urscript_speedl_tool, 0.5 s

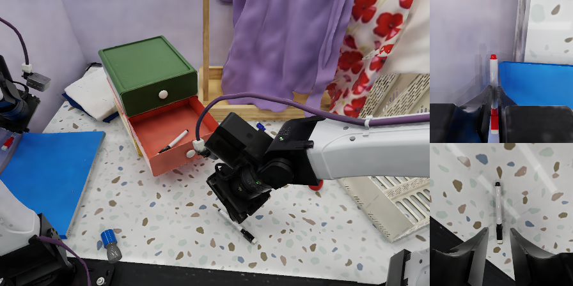R 53 499 258, -28 92 28, 72 1 69, 31. L -527 507 498, -41 74 53, 87 50 -3, 8. Camera 568, 1 75 66, 100 -2 0

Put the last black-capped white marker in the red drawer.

speedl(in_tool([-0.010, -0.009, 0.070, 0.03, 0.06, -0.04]), a=5) # right
rq_move(162) # right
speedl(in_tool([0.000, 0.000, 0.000, 0.00, 0.00, 0.00]), a=5) # left
rq_move(255) # left
